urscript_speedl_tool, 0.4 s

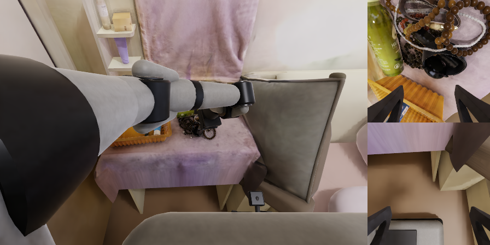R 225 692 217, 1 74 67, 100 0 -1, 89. L 58 494 490, -36 85 38, 22 47 -85, 58. Base. Camera 580, 0 72 70, 100 0 0

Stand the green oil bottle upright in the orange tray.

speedl(in_tool([0.000, 0.000, 0.000, 0.00, 0.00, 0.00]), a=5) # right
rq_move(4) # right
speedl(in_tool([0.000, 0.000, 0.000, 0.00, 0.00, 0.00]), a=5) # left
rq_move(87) # left
set_base([0.027, 0.001, 0.000])
